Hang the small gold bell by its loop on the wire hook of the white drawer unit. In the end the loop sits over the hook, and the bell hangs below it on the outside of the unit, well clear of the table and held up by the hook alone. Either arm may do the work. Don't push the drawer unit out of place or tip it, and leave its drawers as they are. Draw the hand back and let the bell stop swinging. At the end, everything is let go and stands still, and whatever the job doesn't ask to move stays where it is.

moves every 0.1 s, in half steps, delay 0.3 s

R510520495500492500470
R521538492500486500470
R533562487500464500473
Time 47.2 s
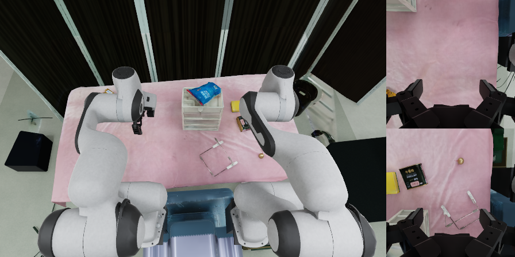C561 R573725382499600502497502400085e572643262 L445729379498600498500498400085e448642263

R537568485500444498482
R537574485500434498492
R539578487500432498500
R537580487500432500500
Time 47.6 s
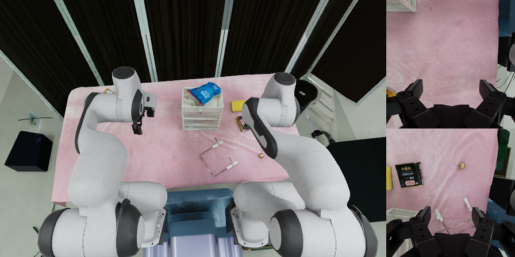C561 R577734380499600501517502402059e574642262 L445729379498600498500498400085e448642263

R539580487500430500500
R535580487500430500500
R535580487500432500500
R531582488498432500500
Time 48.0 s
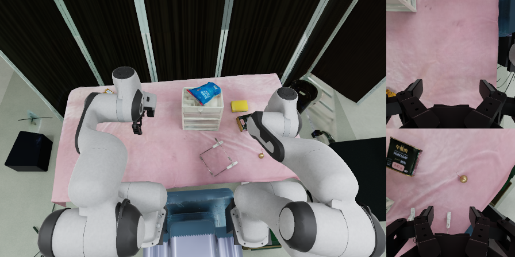C561 R585750376500600501564501423054e579641265 L445729379498600498500498400085e448642263

R531582490498432500500
R527584494500446500500
R525584494502460500500
R516566495500480500500
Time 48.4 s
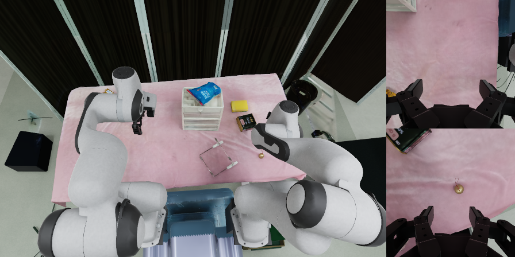C561 R592766373500600500594500465054e583638276 L445729379498600498500498400085e448642263

R510548499
R504520504
R502506502
hold
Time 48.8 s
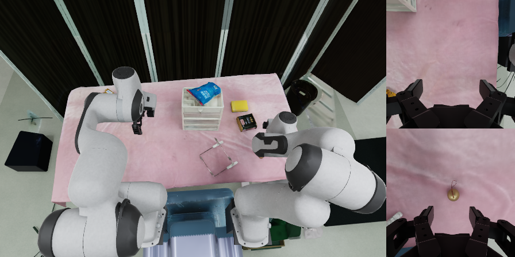C561 R596782371500600499599500488054e585635293 L445729379498600498500498400085e448642263

hold
hold
hold
R504520498
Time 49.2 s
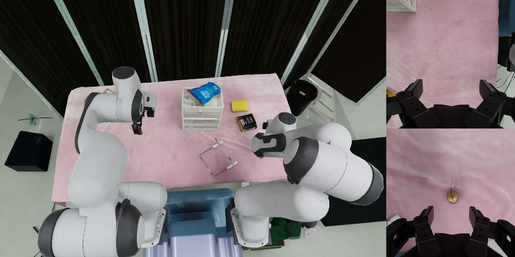C561 R596783372500600500599500488054e585635298 L445729379498600498500498400085e448642263

R506540500
R506558500
R504560504502502500500
R504546504
R504538502
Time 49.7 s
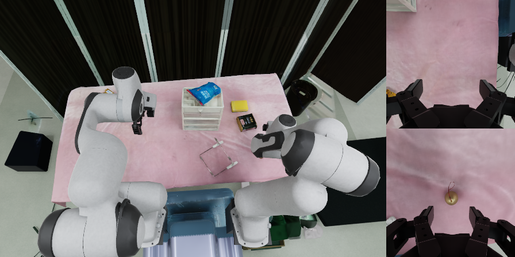C561 R597788371500600499599500488054e583635304 L445729379498600498500498400085e448642263

R500528502
R500524504
R502514502
R502504502
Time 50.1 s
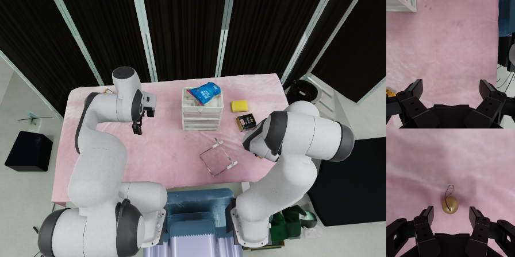C561 R598797371500600500599500487054e576637322 L445729379498600498500498400085e448642263

hold
hold
hold
hold
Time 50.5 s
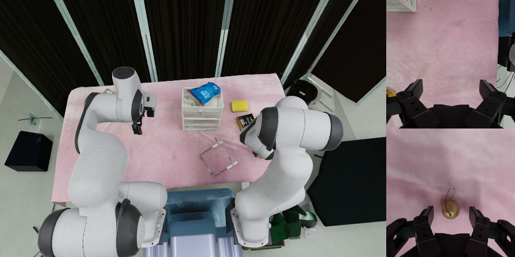C561 R598799372500600500599501487054e573639328 L445729379498600498500498400085e448642263

R500500500500500498460
R500500500500500498460
R500500500500500500460
R502500500500500500460
R502500500500500500467
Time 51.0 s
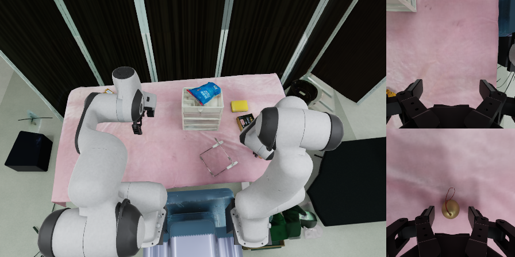C561 R598799372500600500599500487047e573639328 L445729379498600498500498400085e448642263

R500500500500500500474
R498500500498500500474
R500500500500500500474
R497476508
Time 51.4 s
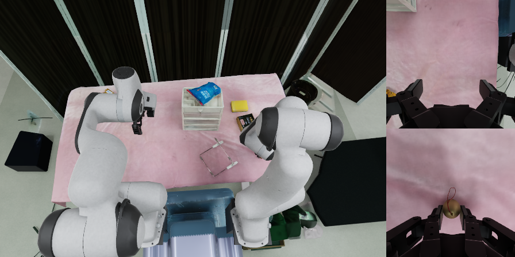C561 R598799372500600500599500487026e573639327 L445729379498600498500498400085e448642263

R499454514
R488416519e592472345
R486392521e599482313
R480368529498498498490e586494300
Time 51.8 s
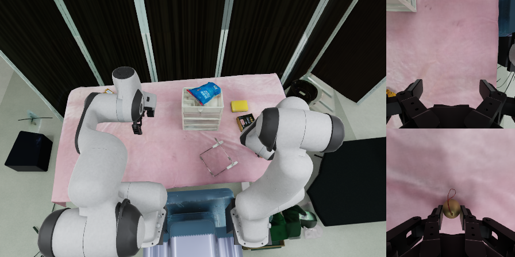C561 R598798373501600501599500487026e575638324 L445729379498600498500498400085e448642263

R473354532498498494490e569508305
R453374530507498483490e532516348
R424422526516496475490
R398464520527498466490
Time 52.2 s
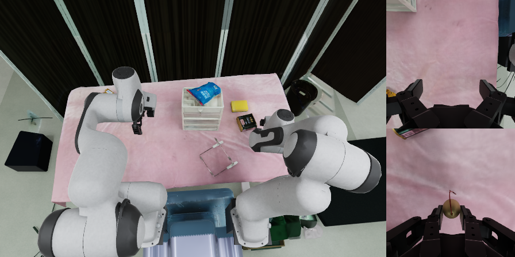C561 R593780378498600501599502489026e586635300 L445729379498600498500498400085e448642263

R400468518533498462490
R400478516535498459490
R394490516533498458490
R390496518533498460490
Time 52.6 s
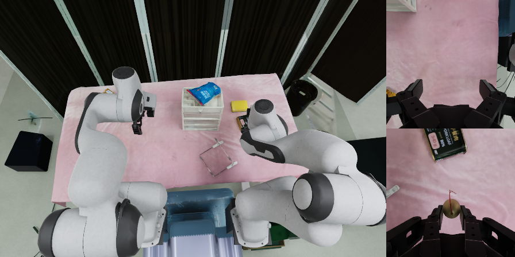C561 R577763384516598515598485491026e586637281 L445729379498600498500498400085e448642263

R392490520535500461490
R390488522535500461490
R388490519535498459490
R388492521533498460490
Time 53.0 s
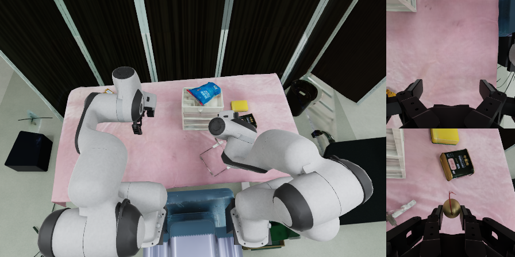C561 R554760387542583538591460487026e574635285 L445729379498600498500498400085e448642263

R390492524533500460490
R402492524529500466490
R412492527526500470490
R428492528520500479490
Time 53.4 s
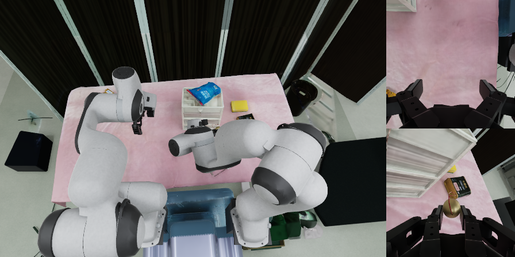C561 R531758390561555556576440476026e559636305 L445729379498600498500498400085e448642263

R434492529513500487490
R459496535506500494490
R481494541
R496498526
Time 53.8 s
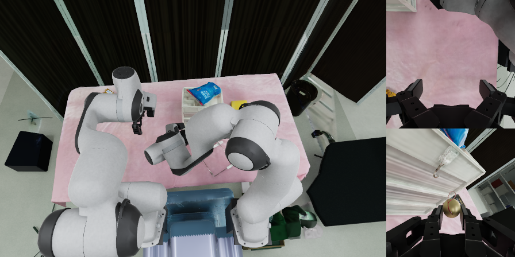C561 R514756394570534563564431466026e544644326 L445729379498600498500498400085e448642263

R497500510
hold
hold
hold
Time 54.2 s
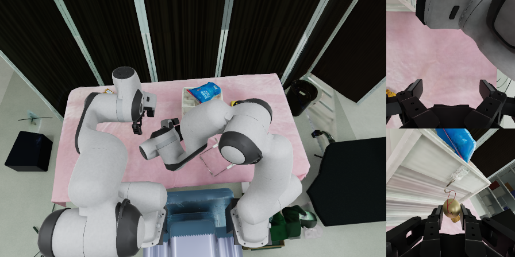C561 R510756400571531563562430465026e541648331 L445729379498600498500498400085e448642263

hold
hold
hold
hold
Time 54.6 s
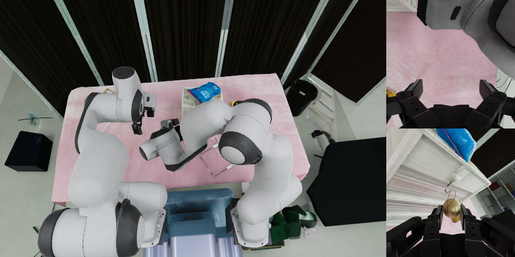C561 R510756400571531564563430465026e541648331 L445729379498600498500498400085e448642263

hold
R507502509
R517504515
R523504520498502502490
R523502518
R517500515
R515504511
